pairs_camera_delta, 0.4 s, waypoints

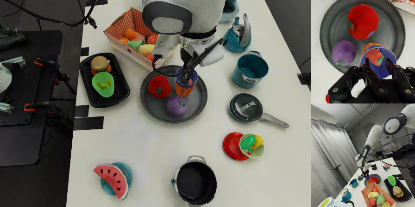R 108 -92 704, 1 45 89, 33 -84 42, 42. Camera 692, 0 -45 -89

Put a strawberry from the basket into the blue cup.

position x=-3 y=+0 z=-1 rotation rx=-0.1 ry=-0.2 rz=+0.0 grip=+1
